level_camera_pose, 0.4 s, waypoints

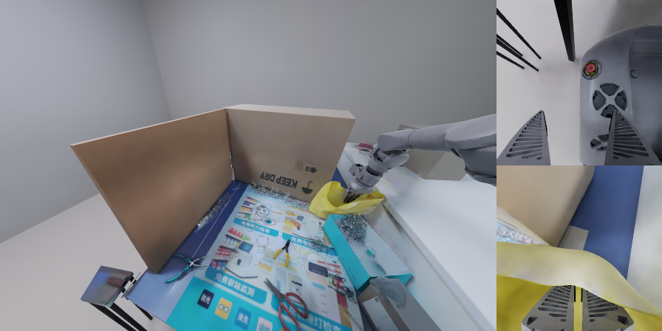R 541 539 572, 0 97 26, 100 1 -4, 11. L -255 957 -16, 0 97 26, 100 -1 1, 119. Base. Camera 667, 0 49 87, 100 -1 0
R635635393500597526600501496011 L436739246500597526600499501119 B500500500

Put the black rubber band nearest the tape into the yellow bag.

R631650395499597526600501499009
